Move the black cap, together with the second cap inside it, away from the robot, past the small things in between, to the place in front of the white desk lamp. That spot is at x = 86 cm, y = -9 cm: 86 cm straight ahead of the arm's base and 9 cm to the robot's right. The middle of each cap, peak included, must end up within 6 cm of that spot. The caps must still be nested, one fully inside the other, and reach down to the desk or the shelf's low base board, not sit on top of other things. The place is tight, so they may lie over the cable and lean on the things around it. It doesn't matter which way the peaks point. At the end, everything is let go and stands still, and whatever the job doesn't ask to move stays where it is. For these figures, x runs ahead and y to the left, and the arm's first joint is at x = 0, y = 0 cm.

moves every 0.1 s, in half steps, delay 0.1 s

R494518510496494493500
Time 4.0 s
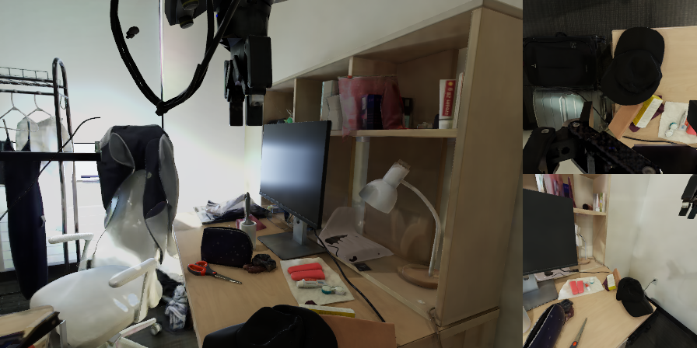C509 R494500352501600503465498594088e377435316

R488536519491488488500
R481560531487478478500
R473574535481472472500
R471560525483476473500
R467560524485476471500
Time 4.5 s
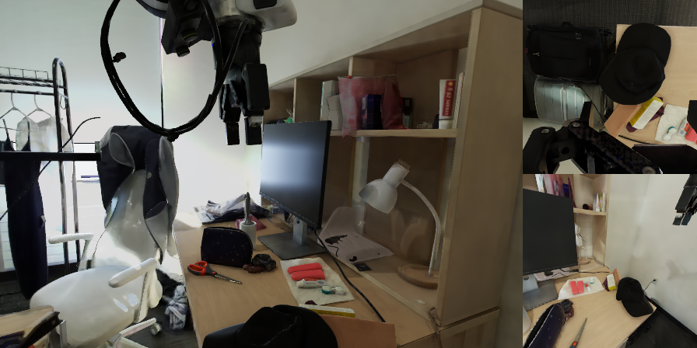C509 R492510358509600496455507589088e374436316

R469562524484476469500
R473550517487480472500
R470558521485478471500
R471562525484476469500
R476550520487480472500
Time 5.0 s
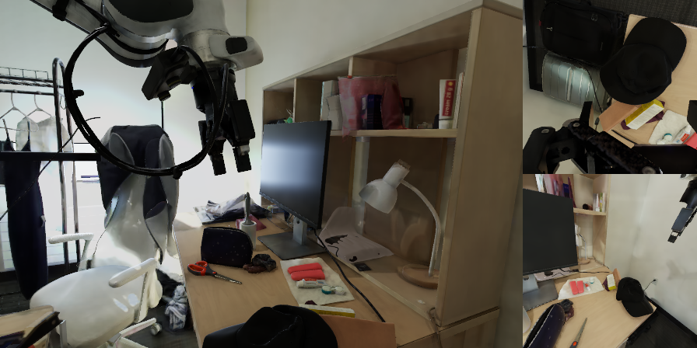C509 R489520363523597490446521581088e368437314

R471556525487478470500
R471560527484476469500
R476548522487480472500
R475554524487478472500
R477558526486476468500
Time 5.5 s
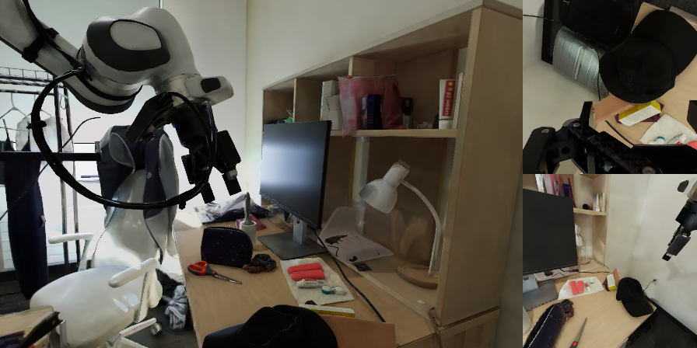C509 R484533370540591486439538569088e364438316

R482546519487480472500
R478554522485478473500
R479558523485476471500
R486546520488480474500
R483558523488478474500
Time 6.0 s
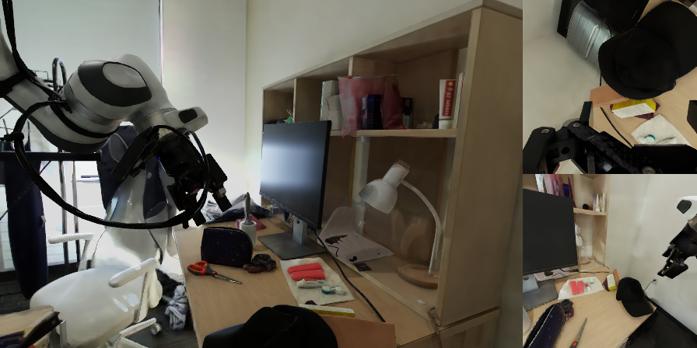C509 R480543375555582485437552557088e362438320

R484564526485476473500
R489554523489480478500
R484566520489478478500
R484570520486474475500e522502577
R489556515489480480500e522500559
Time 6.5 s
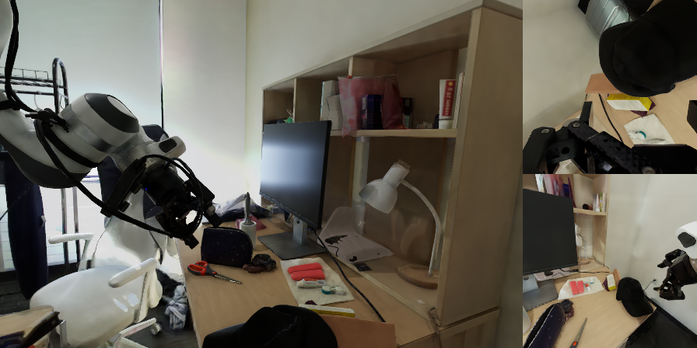C509 R476554380569571486439568542088e361439331

R484566512489478480500
R486572511489474478500
R494554510492480481500
R494562508489480480500
R493568504488476476500
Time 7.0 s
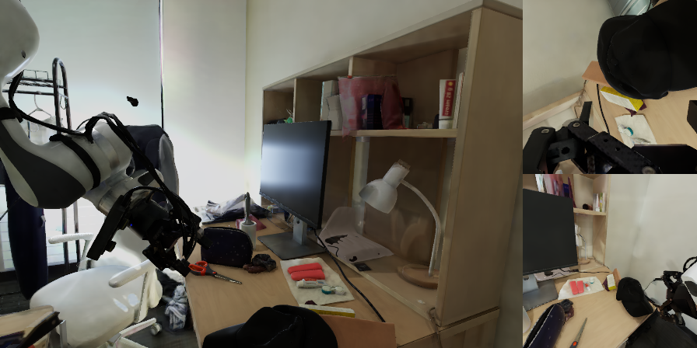C509 R472567380581558491445580525088e370438341

R495558505492480481500
R487574499492478483500
R488576495490478482500
R488572495492480485500
R481580498496482491500
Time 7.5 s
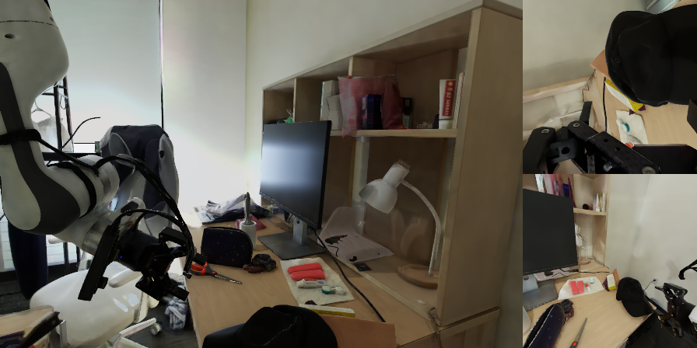C509 R472576377591542499459591508088e393439342

R482578500497486495500
R485572497497488495500
R483566498495490495500
R485552499493490496500
R490536502493490496500e567548521
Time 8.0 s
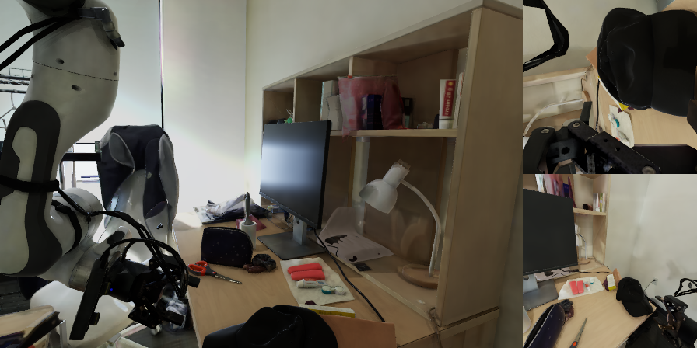C509 R469587375593537504463593504088e426447340

R495526505495490495500e543536525
R501518506494490493500
R503514505496490493500
R503516503496492493500
R503518503496492493500
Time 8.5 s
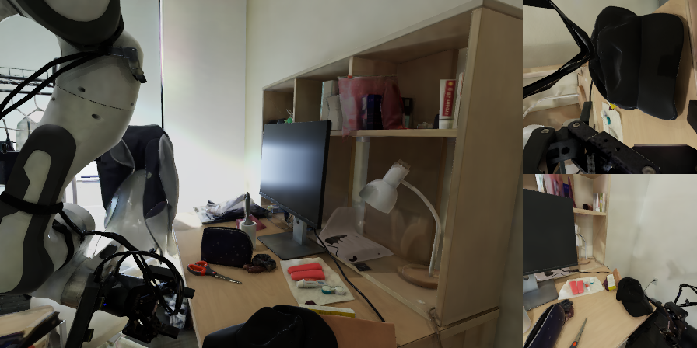C509 R468591374593535507465594499088e435454343

R501514504497494495500
R502510508
R504506509
R506502509
R508500508
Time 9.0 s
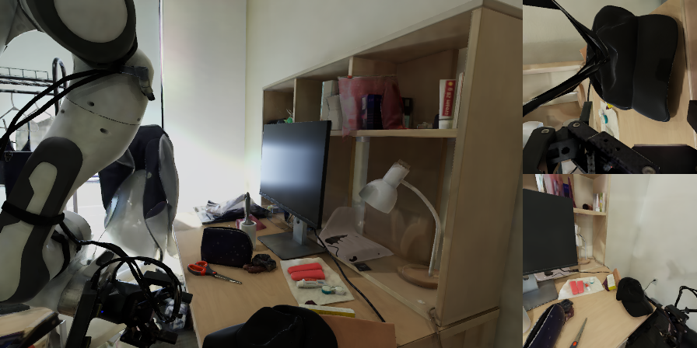C509 R467593374594534508467594498088e439458345

R508498506
R505498505
R505500503
hold
hold
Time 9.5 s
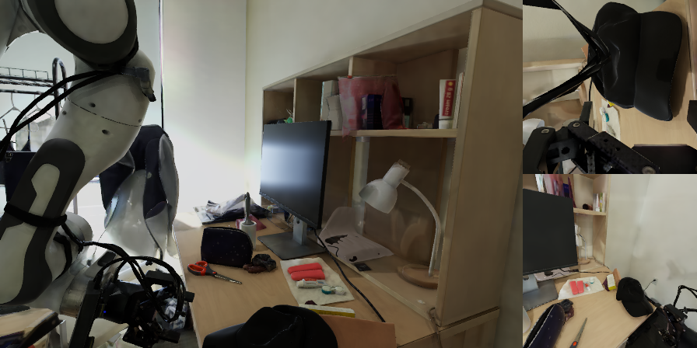C509 R468593375594533509468595497088e439458345

hold
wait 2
R511512502
R523524501
R537538501
R548550501
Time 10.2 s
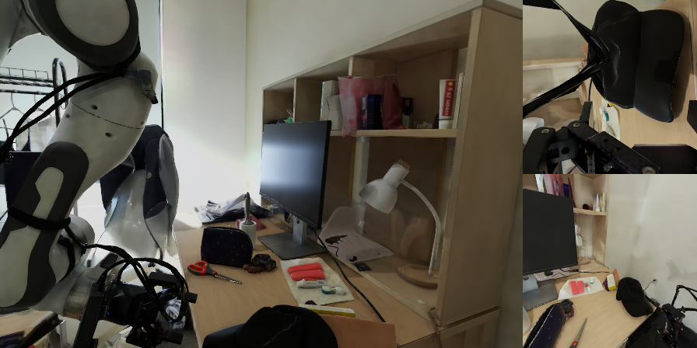C509 R470594375594532510468595497088e441460345

R548546503
R546540504e523528509
R540528505e509514510
R537518508
R535510510
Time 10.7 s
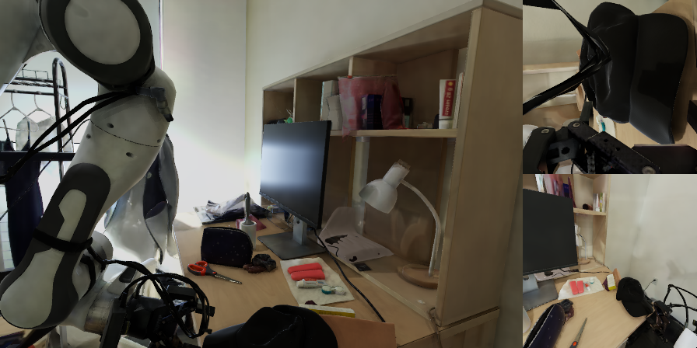C509 R479600375595531509469595496088e446465345

R537508510
R536506506
R534504504e482482504
R523500503501500506460e479478507
R513496503501500506460
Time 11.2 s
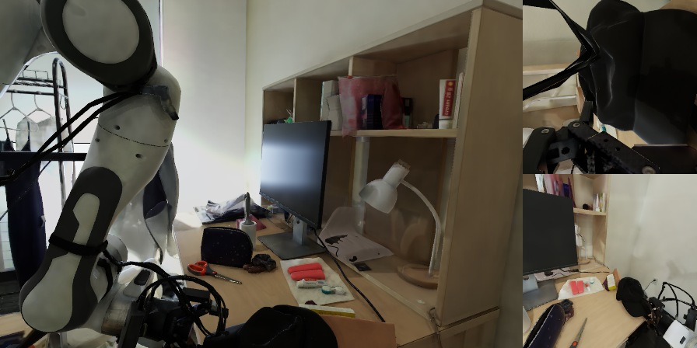C509 R486602375595531508469595496087e446466346

R504490507503498503460
R501486504503498503460
R500486502503500503460
R500486500503500503460e467470510
R498484500503500503460e465468510
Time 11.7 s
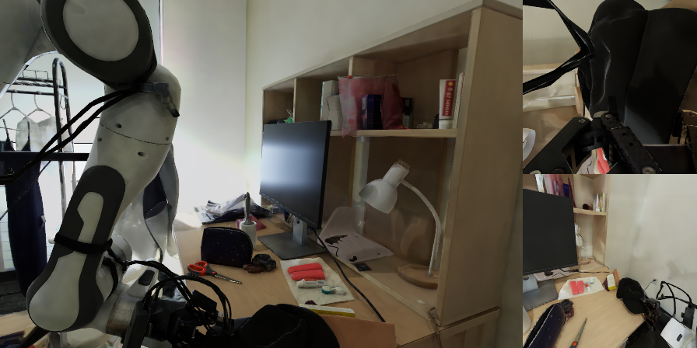C509 R487602376595531509469595496036e445465347

R498484500503500503464
R498482500505502505474
R495488495504504507479
R488480493504504507483
R482470492504504507485
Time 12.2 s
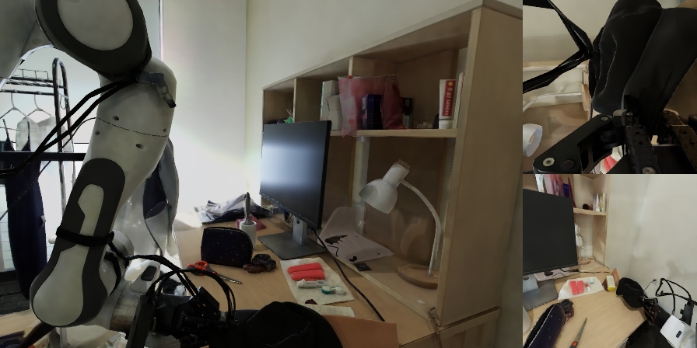C509 R489598377596528510473596495015e442462348

R480440492505504503487
R478414493504504501489e391408493
R485390495506504499491e360390482
R491372496506502499494
R505362497507500494495
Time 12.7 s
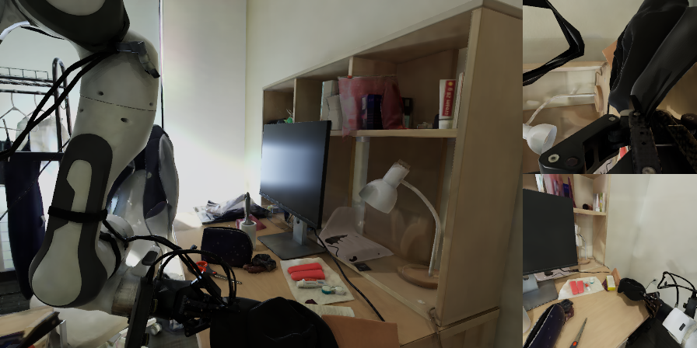C509 R490587378596525509475597495005e431453346

R521358493506502492500
R521380485504504493500
R514404482503504495496
R504436481
R497460478
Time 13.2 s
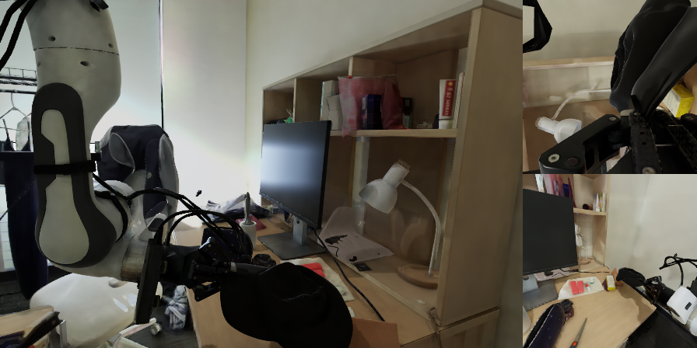C509 R495570379597521512479598498005e414442342

R493476481
R493482481
R494484483
R494484485
R495482487
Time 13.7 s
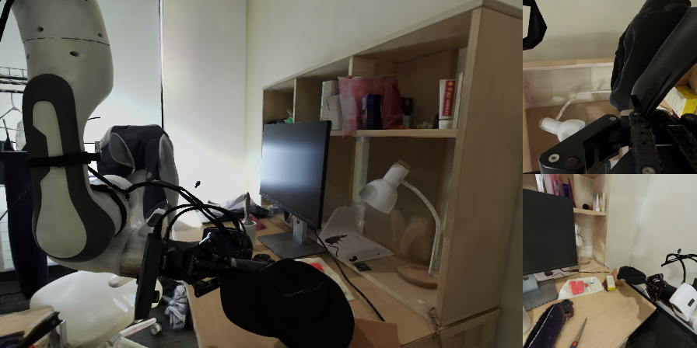C509 R495568378597522511479598498005e409440340

R496484493
R497488497
R498496499
hold
R500504502
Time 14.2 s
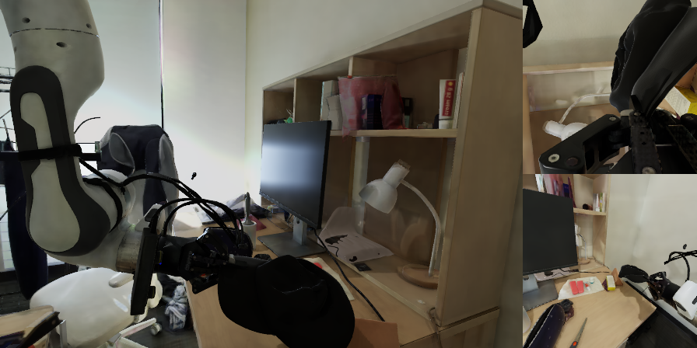C509 R494565377597521510479598498005e406439339

R502506501
R502506501
R502506501
R502506501
R502506501
R502506501
R503506503
R503504503
R503502503
R505500503
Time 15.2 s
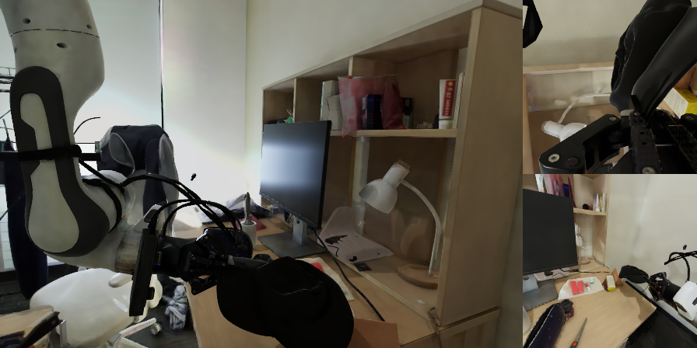C509 R494566377597521510479598498005e406439340

hold
hold
hold
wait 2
R515498513
R533498525500502498496
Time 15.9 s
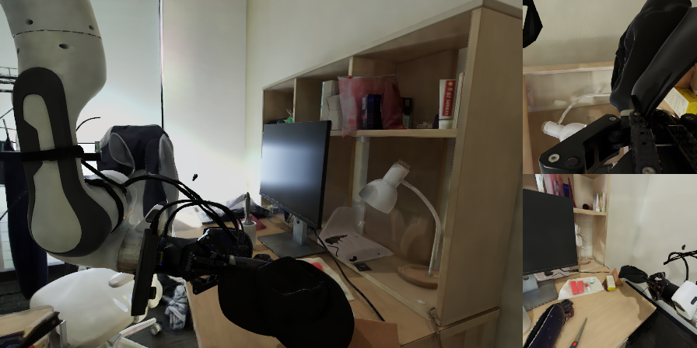C509 R494566377597521509479598498005e408439340

R555500542
R570504553500506498496
R575508556498506500496
R578512560498506500496
R578516560498508500496
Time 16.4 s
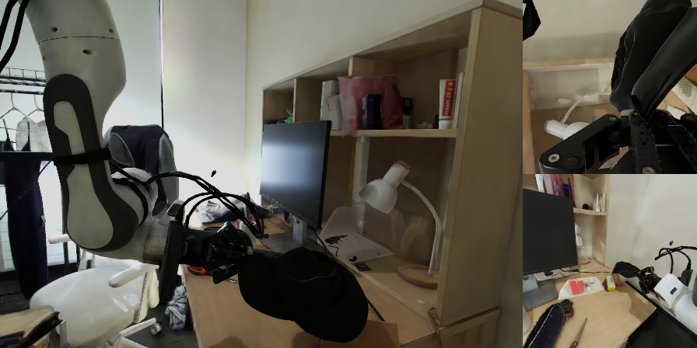C509 R505564386598519508481598498005e414442341

R578516562499508502496
R558516546500506502496
R559516548500506502496
R561514551500506502496
R570512560499506502496
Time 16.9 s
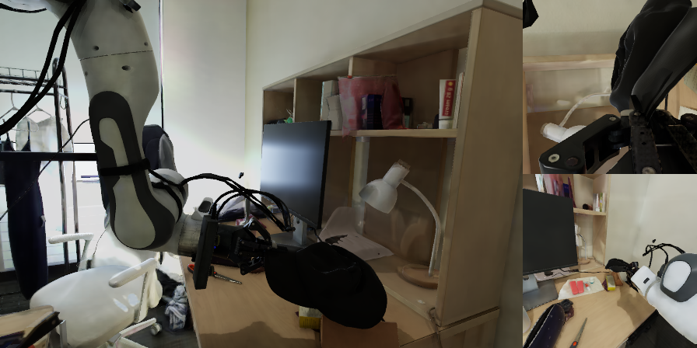C509 R517565395598518506482598498005e424447343

R553512549
R556514553499504502496
R556516557499504504496
R565514567500504502496
R550514556
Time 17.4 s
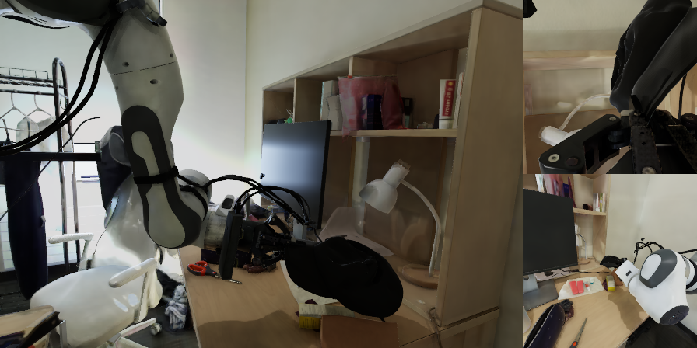C509 R530564404599517502483599498004e432453345

R553518559501504504496
R558518562499504504496
R566516571499504504496
R553516559
R555518561e527544537
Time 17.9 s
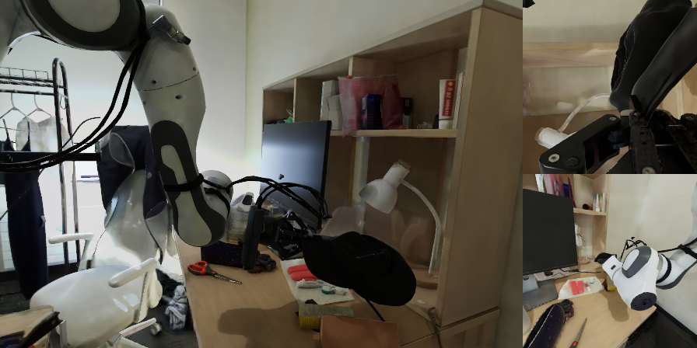C509 R540564412599516500484599498005e438459348

R558518564499504504496e528548539
R566516573
R550514564
R552522566501502504496
R559528566
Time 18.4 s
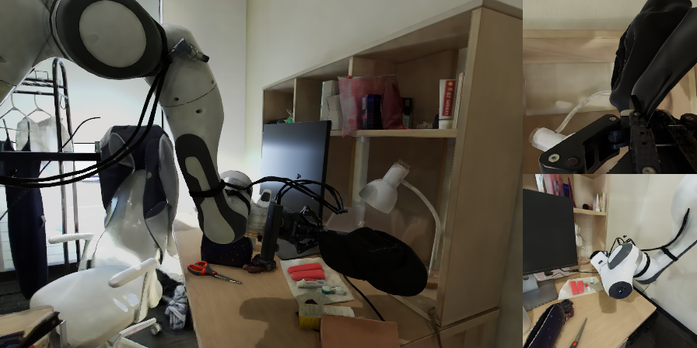C509 R552564421599515497485599498004e444468353

R566530573501502504496
R551528560
R541552552
R531576546
R524582542499500504496
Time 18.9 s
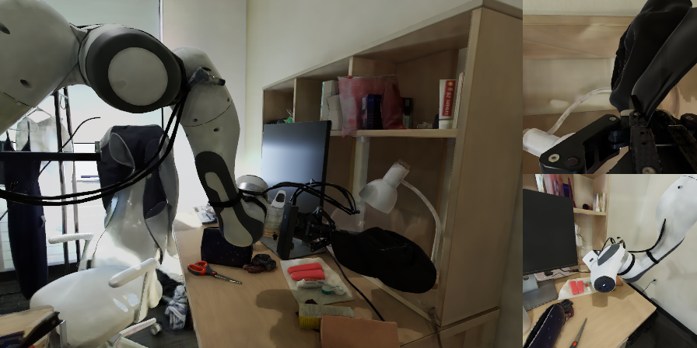C509 R561567428599515495485599499004e449477357

R519588539
R515586538
R510574533
R505564530
R502550526500494498496
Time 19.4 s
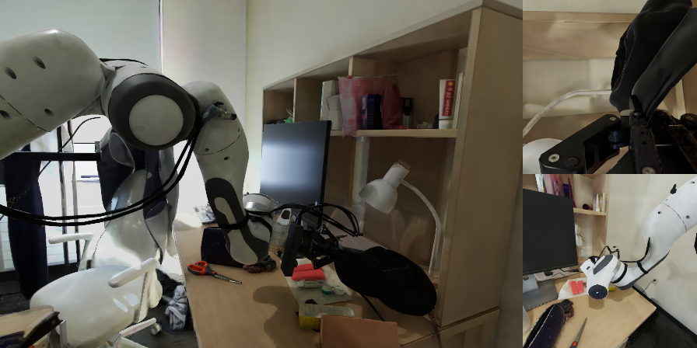C509 R564582430598518493482598499004e453488360

R500540527500494498496
R496534526502494501514e495524522
R491534525503494505511e496518519
R489536523504494509523
R487536524505496511513
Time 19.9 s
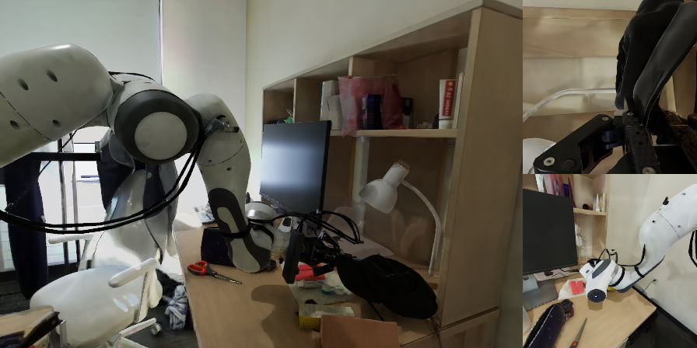C509 R565587431598518493482598498016e454493362

R489534521505496513524
R486536520506498515516
R486536518504498518526
R485538516504498518519
R485538516504498518524
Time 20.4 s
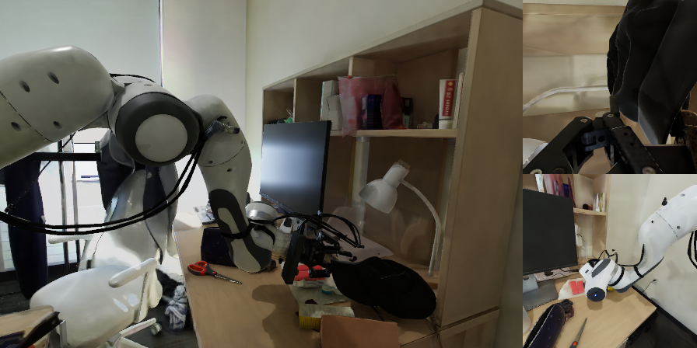C509 R565589433597523494477597500048e454494362

R485538516504498518514
R483538516503498520527
R479538517503498520518
R461532517504498516513
R444526517503498514508
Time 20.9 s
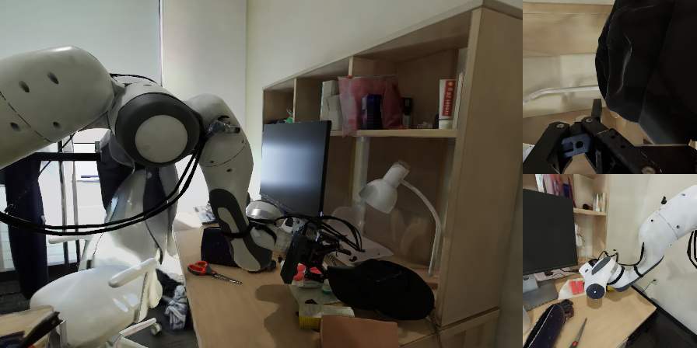C509 R564592433595530494470595501080e454493362

R426522515503498512500
R413514512502498510500
R408490503501498506500
R408468495
R414428483
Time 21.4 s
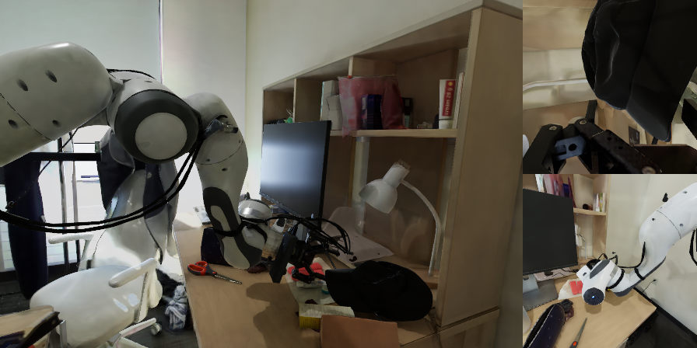C509 R556594436594533495467594501080e453491362

R417396472
R422378465503500503507
R424372458503500503507
R433398458501500504506
R438426465e441406475
